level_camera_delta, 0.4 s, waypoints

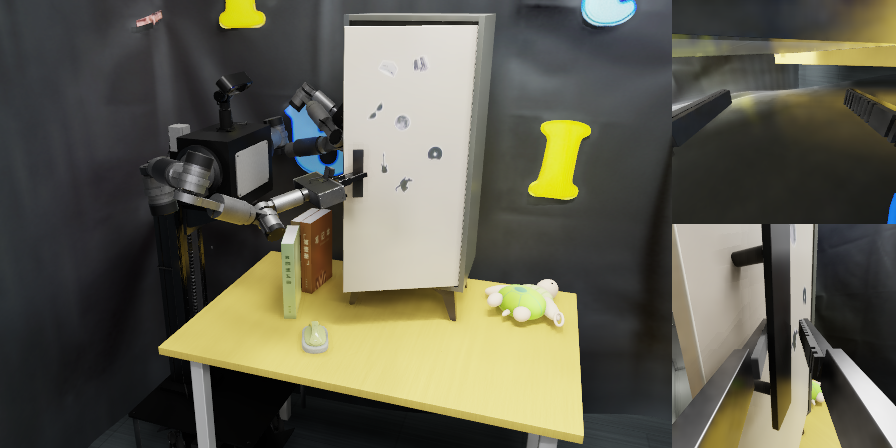R 69 452 1646, 86 -19 47, 48 2 -88, 23. L 129 482 2177, 74 62 -25, -57 78 24, 92. Camera 974, 0 34 94, 100 0 0

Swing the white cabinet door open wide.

R506501480500501498499 L500500500500500500500
